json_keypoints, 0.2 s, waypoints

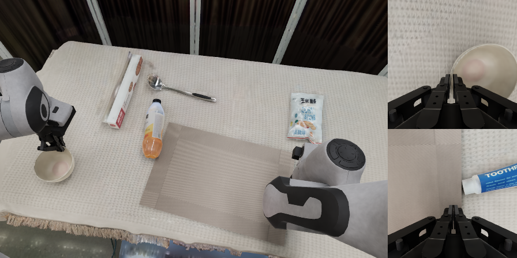R 334 -250 68, 1 0 -100, -15 -99 0, 1. L 386 467 60, -18 0 -98, -98 0 18, 5. Camera 104 -4 870, 44 7 -89, 15 -99 0
{"right": {"points": [333.3, -250.6, 187.7, 335.6, -240.0, 67.8, 332.4, -261.0, 67.7]}, "left": {"points": [406.9, 467.2, 178.5, 373.3, 467.3, 62.6, 397.9, 467.3, 58.2]}}

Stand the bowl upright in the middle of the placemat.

{"right": {"points": [335.1, -258.9, 217.8, 339.3, -228.5, 97.8, 330.1, -289.1, 97.8]}, "left": {"points": [407.1, 462.6, 213.7, 375.3, 462.5, 97.6, 395.4, 462.5, 93.9]}}
